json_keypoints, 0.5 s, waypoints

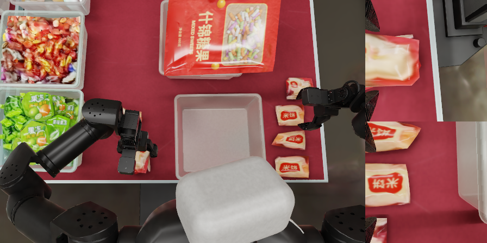R 368 -350 74, 0 31 -95, 100 0 0, 90. L 213 228 33, -31 4 -95, 11 99 0, 82. Camera 151 67 1124, 17 0 -99, 0 -100 0
{"right": {"points": [367.8, -386.7, 187.9, 313.7, -349.6, 73.5, 423.2, -350.0, 73.9]}, "left": {"points": [249.9, 223.3, 147.5, 218.7, 278.4, 33.5, 207.8, 176.9, 33.2]}}

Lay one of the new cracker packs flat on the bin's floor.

{"right": {"points": [368.0, -386.5, 187.7, 313.4, -349.7, 73.4, 423.2, -349.9, 73.6]}, "left": {"points": [250.7, 224.0, 147.7, 218.0, 269.3, 33.7, 208.8, 186.7, 33.8]}}
